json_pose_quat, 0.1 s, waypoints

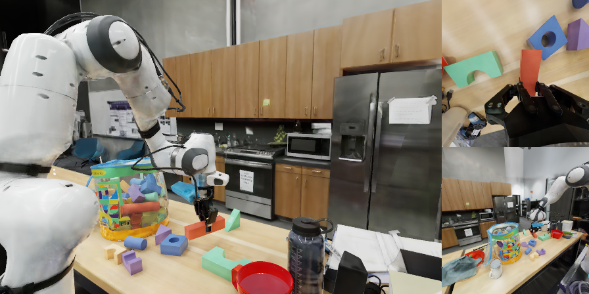R 529 3 80, 2 2 -100, 44 90 3, 32. Camera -173 -478 490, 86 50 -14, 50 -87 -3
{"arm": {"position": [0.529, 0.003, 0.080], "rotation": [0.009, 0.226, 0.974, 0.012], "gripper": 0.032}}

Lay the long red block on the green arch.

{"arm": {"position": [0.501, -0.028, 0.087], "rotation": [0.001, 0.366, 0.931, -0.001], "gripper": 0.000}}
